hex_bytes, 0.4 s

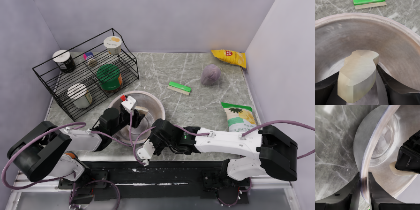R -7 760 292, -61 76 23, -54 -61 58, 15. L -69 761 408, 64 25 73, 77 -9 -64, 41. Camera 861, 2 86 51, 100 -2 0

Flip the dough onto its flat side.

800800800800800800EBA7257E48927FF8458148B1
